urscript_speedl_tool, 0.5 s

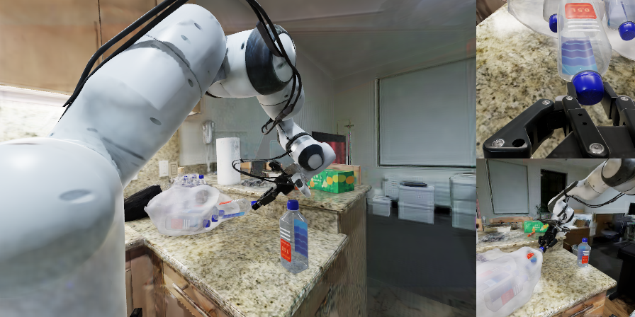R 64 216 748, -78 60 14, 19 2 98, 31. Camera 319, 0 4 100, 100 4 0

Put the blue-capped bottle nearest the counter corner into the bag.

speedl(in_tool([0.006, 0.002, -0.001, 0.00, 0.00, 0.00]), a=5)
rq_move(254)
